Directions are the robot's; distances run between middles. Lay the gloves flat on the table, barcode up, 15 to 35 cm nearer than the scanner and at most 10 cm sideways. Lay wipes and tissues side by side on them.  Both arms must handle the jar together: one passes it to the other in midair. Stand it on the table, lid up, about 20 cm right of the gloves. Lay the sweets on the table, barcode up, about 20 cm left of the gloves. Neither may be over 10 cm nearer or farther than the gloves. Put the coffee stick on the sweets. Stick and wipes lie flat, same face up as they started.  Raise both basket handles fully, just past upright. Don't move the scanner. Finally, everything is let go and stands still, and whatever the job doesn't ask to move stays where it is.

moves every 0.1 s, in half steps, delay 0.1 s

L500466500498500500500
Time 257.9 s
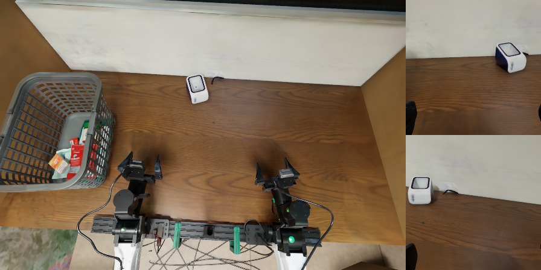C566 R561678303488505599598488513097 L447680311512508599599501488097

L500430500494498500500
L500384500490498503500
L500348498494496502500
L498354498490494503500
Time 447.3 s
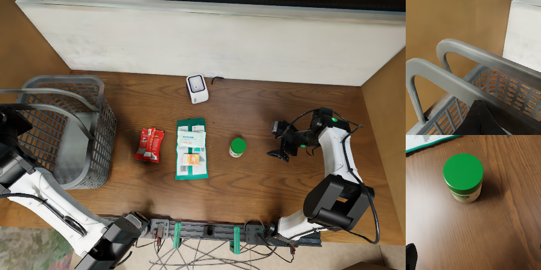C566 R566688324439577519530500595097 L367618321444532576581501559000

L493516513
L493516511
L493516511
L495512508
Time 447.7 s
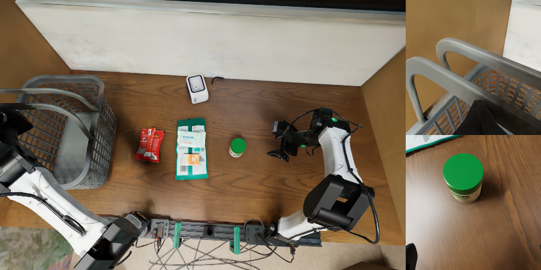C566 R566688324439577519530500595097 L366618321444533576580500559000

L498506506
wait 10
L502496474
L502492446
L506488431
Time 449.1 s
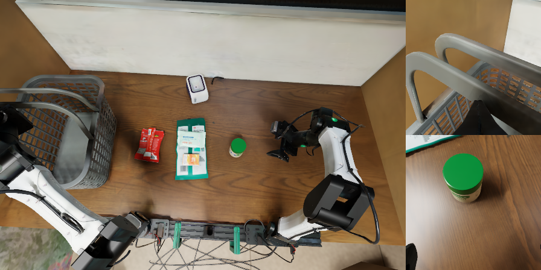C566 R566688324439577519530500595097 L365620321445535576581499559000

L508480437502502506500
L516474445503504508500
L519478447503504508500
L513480447500502506500
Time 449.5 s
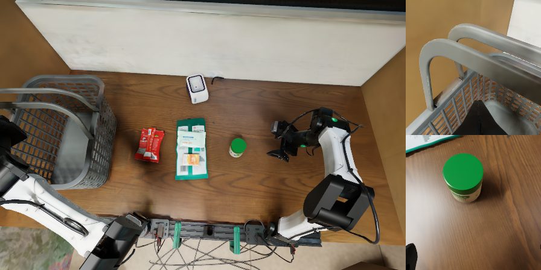C566 R566688324439577519530500595097 L364620314446535576581497559000

L515482451501500508500
L513480459501500508500
L515478461501500508500
L513480461501500508500
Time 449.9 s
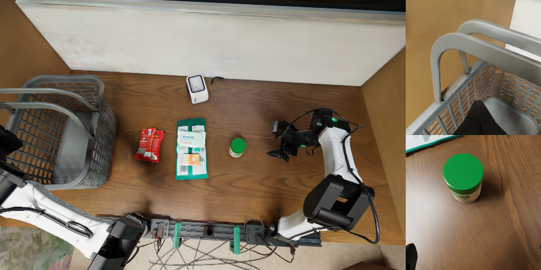C566 R566688324439577519530500595097 L365620309446535577581497558000

L512478463501500508500
L514476463501500510500
L516476467501500510500
L516474473503500510500
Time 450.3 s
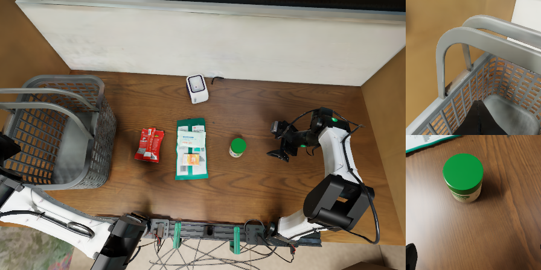C566 R566688324439577519530500595097 L364620306447536577581496558000

L517476477501500510500
L515480479501498508500
L513480479501498508500
L511480479501496508500
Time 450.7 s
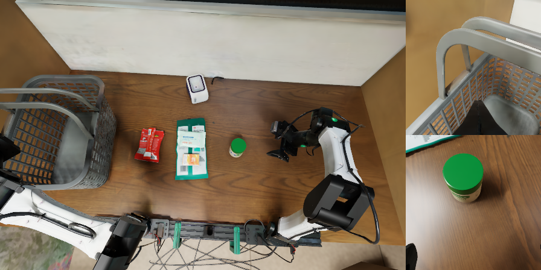C566 R566688324439577519530500595097 L365619305447535577582497558000

L511484483501498508500
L505492490
L500500496
L496506500
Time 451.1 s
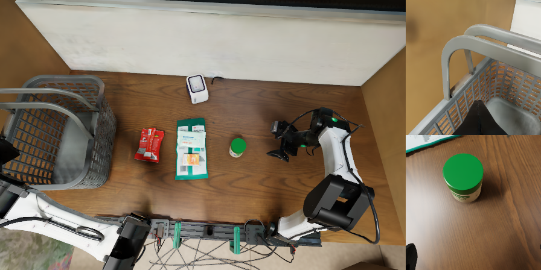C566 R566688324439577519530500595097 L366616303445532577581500558000

L496508500
L496506500
L496506500
L498504500
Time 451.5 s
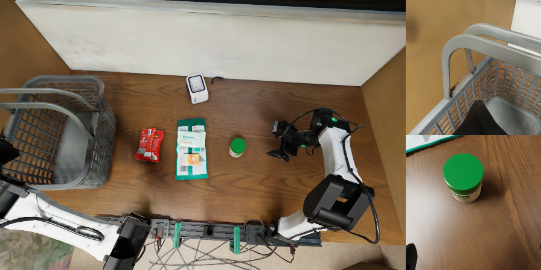C566 R566688324439577519530500595097 L366616302445532577581500558000

L498504500
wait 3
L498502502500500498540
L498502502500500498540
L498502500500500498540
L498500502500500500540
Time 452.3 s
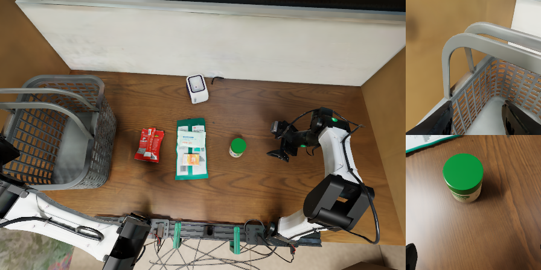C566 R566688324439577519530500595097 L366617302445533577581500558045

L500498500500500500531
L500498500500500500511
hold
hold
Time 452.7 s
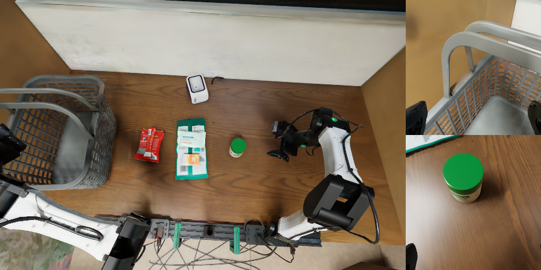C566 R566688324439577519530500595097 L366617302445533577581499558080

hold
L500496500
L500496500
L500496500
L502496500
L502496500
L500496500
L502496500
L502496500
L500496500
L500496500
L500496500
L500496500
L500496500
L502496500
L500496500
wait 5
